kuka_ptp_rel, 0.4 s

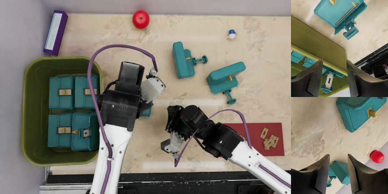R joints 48 112 86 -32 -11 -97, 337 67 112, 19 51 -84, 47 70 54, 37. L joints -12 109 116 -89 2 36, 342 244 225, 11 -7 -99, -75 -66 -4, 40. Camera 307 199 870, 12 -4 -99, -1 -100 4

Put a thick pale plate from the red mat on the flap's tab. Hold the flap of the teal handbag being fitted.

R: PTP_REL {A1 -1.53, A2 -3.93, A3 -3.60, A4 -7.15, A5 2.24, A6 6.00}
R: GRIP(36.0)
L: PTP_REL {A1 -5.23, A2 2.24, A3 -0.40, A4 0.37, A5 -1.13, A6 5.61}
L: GRIP(40.4)
